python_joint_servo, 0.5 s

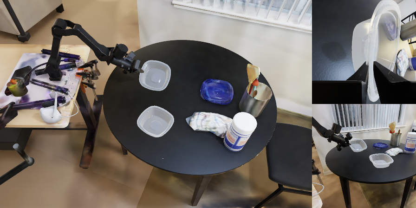R joints 0 117 61 22 -2 -58, 525 3 131, 83 4 -55, 48 -54 69, 5. Camera 623 -980 1077, -1 62 -79, 100 1 0
arm.servo_j([-0.008, 2.034, 1.059, 0.387, -0.044, -1.005])
arm.gripper.move(0.005)

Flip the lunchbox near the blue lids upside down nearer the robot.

arm.servo_j([-0.026, 1.841, 0.821, 0.560, -0.084, -0.112])
arm.gripper.move(0.000)
